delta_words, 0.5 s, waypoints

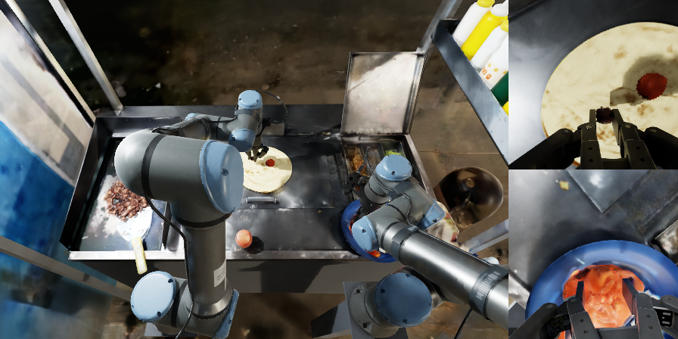R 349 899 394, 0 100 0, 62 0 78, 46. L -27 907 659, 0 100 0, 91 0 -42, 21. Camera 1181, -2 83 55, 100 2 0

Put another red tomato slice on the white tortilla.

R right 1 down 17 ccw 1 close 1 L down 15 tipaway 0 close 5
